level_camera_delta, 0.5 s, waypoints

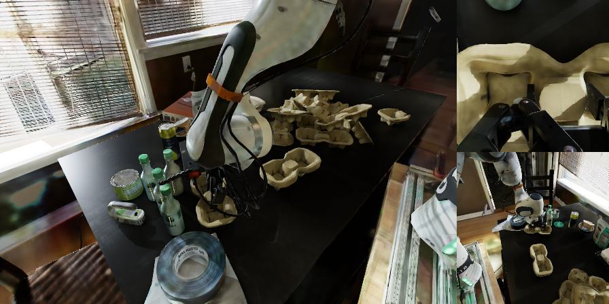R -70 514 473, -21 98 -5, -27 -1 96, 56. Camera 540, -2 58 81, 100 4 0

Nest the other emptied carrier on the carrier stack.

R499478502501501501460
